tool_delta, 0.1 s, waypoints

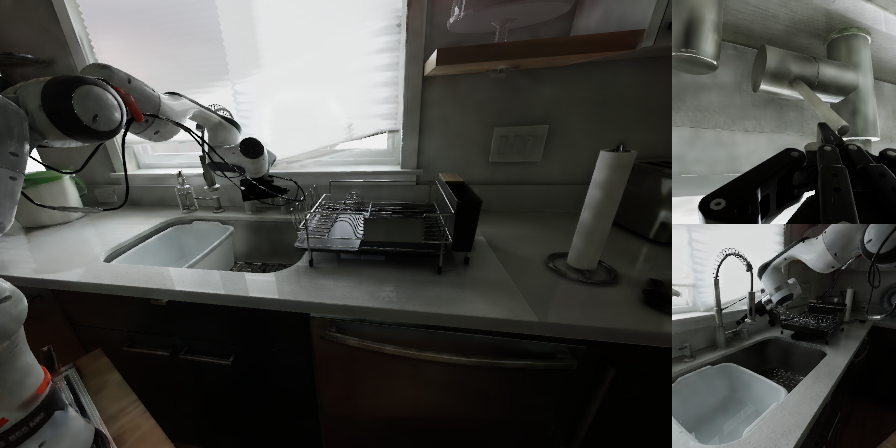R -334 291 1085, -25 56 79, -96 -2 -29, 1. Camera 417, -2 40 92, 100 5 0

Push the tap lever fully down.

R551515495500504497501
